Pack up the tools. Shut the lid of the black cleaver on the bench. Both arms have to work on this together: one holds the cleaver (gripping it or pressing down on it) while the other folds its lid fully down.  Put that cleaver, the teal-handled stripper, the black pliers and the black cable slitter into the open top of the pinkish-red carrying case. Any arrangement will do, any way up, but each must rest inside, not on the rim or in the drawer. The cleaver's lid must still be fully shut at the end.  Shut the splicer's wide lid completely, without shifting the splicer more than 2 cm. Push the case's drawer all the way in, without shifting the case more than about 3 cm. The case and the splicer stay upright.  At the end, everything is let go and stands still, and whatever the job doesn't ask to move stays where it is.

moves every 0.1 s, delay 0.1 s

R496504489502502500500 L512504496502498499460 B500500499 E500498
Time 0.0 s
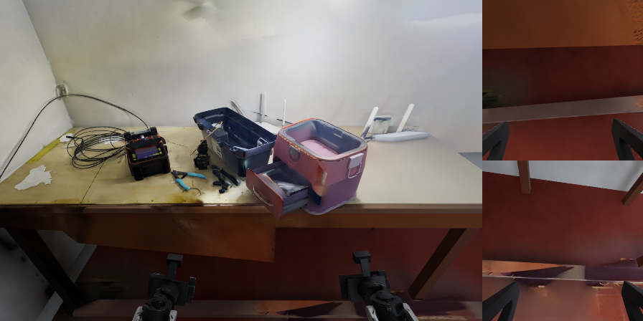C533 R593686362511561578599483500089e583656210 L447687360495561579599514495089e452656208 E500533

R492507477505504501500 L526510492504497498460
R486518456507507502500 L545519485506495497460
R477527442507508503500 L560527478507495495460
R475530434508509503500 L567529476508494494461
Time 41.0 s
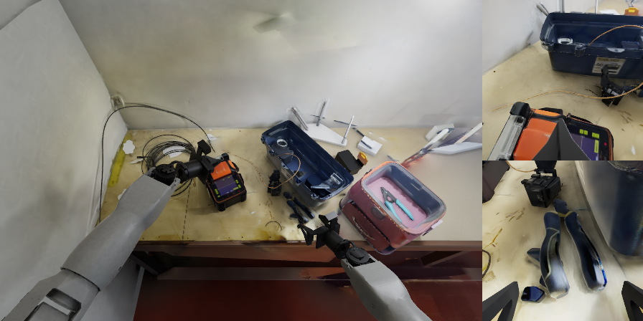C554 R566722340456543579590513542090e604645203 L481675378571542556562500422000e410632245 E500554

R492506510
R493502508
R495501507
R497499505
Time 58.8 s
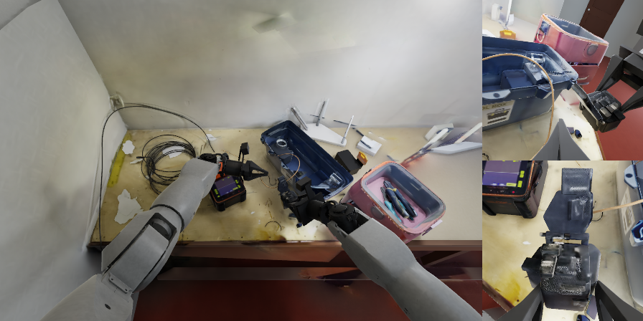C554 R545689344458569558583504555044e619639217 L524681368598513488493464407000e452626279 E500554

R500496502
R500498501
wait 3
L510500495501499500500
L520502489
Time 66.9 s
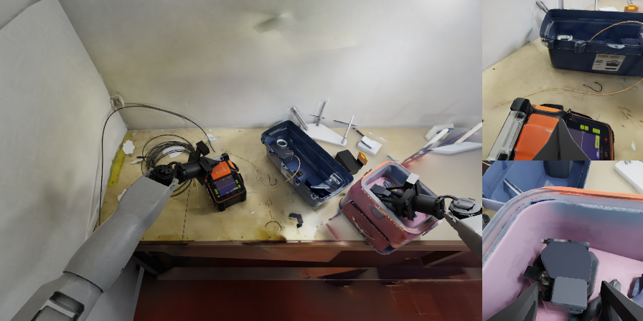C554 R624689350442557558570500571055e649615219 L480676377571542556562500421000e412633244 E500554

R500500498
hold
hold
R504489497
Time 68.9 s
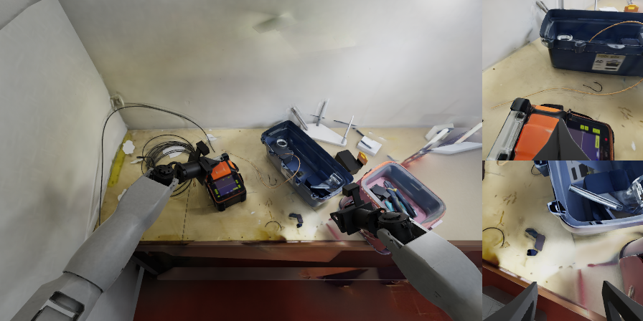C554 R578687332476580555593502537056e632630202 L480676377571542556562500421000e412633244 E500554

R447548492493509497500
R454547499494506498500e465519518
R463544506496505499500e477511525
R481530515
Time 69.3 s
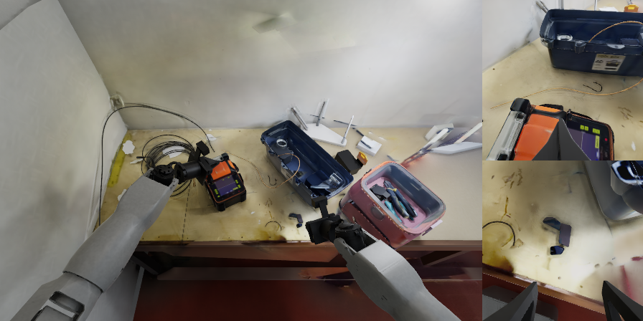C554 R560705328484585550596500529056e615641204 L480676377571542556562500421000e412633244 E500554

R502518523
R501513516
R497511508e503497515
R496505503e504497510
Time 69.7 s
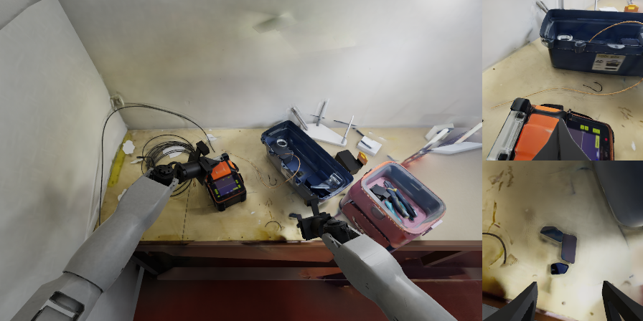C554 R559713335487585551597500526056e612642212 L480676377571542556562500421000e412633244 E500554

R498501500
R504497503
R503498502
R501499501
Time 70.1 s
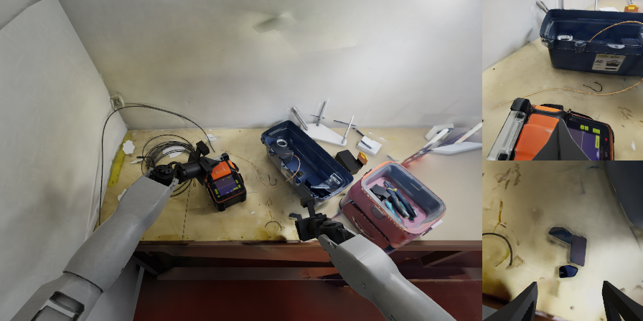C554 R557715335486585551596500527056e613642213 L480676377571542556562500421000e412633244 E500554

hold
hold
hold
hold
hold
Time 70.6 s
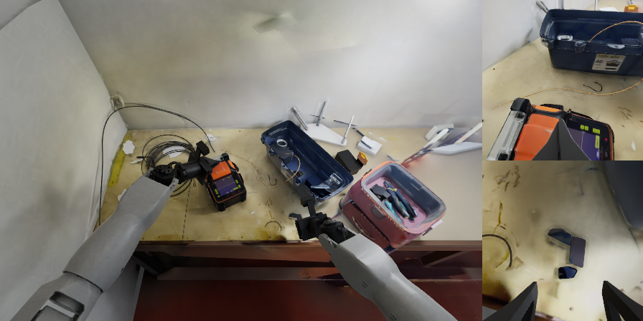C554 R557714335486585551596500527056e613642214 L480676377571542556562500421000e412633244 E500554

hold
R502506508
R503513515
R502516518
R501514517500501499500
R494515512
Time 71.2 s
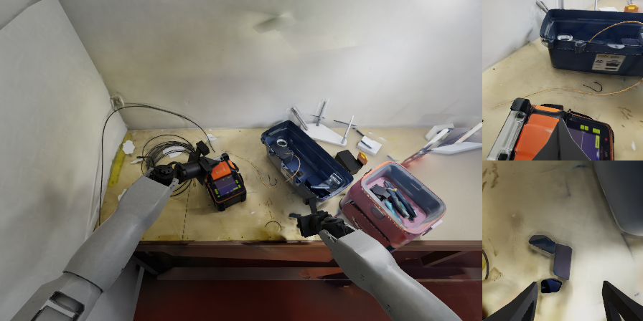C554 R561720340487586550597500526056e612642218 L480676377571542556562500421000e412633244 E500554

R492515509e494499515
R494512507e498498513
R498508507
R499503507
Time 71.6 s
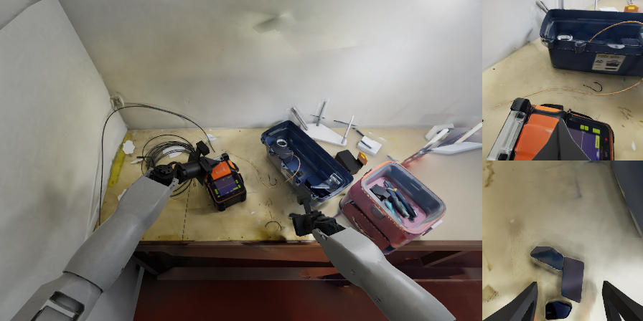C554 R558726342487586550596500526056e610642223 L480676377571542556562500421000e412633244 E500554

R498502504
R498501501
R497500499
R496500499
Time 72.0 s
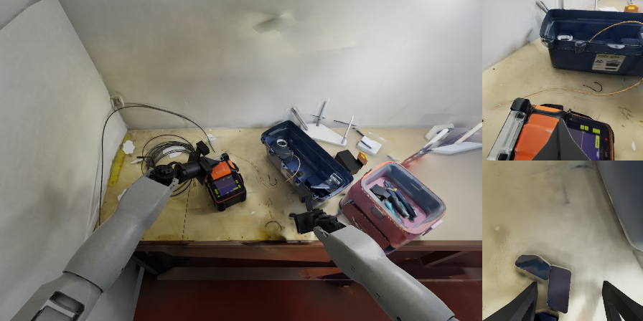C554 R560726344488586550597499525056e609642225 L480676377571542556562500421000e412633244 E500554

R496500499
R496500499
R497500499
R497500499
R498500499
R499500499
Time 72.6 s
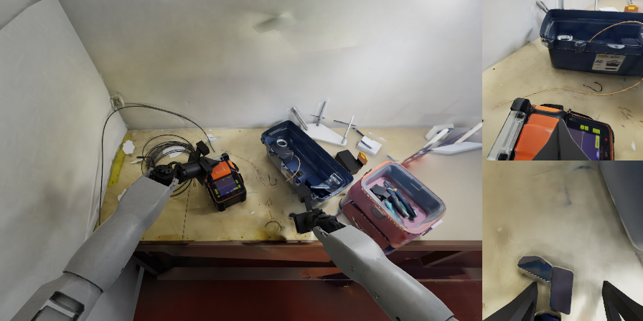C554 R559726344487585550597499525056e609642225 L480676377571542556562500421000e412633244 E500554

R499500498
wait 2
R495499499
R492499498
R492499498
R496498499
R501498500
R503497501
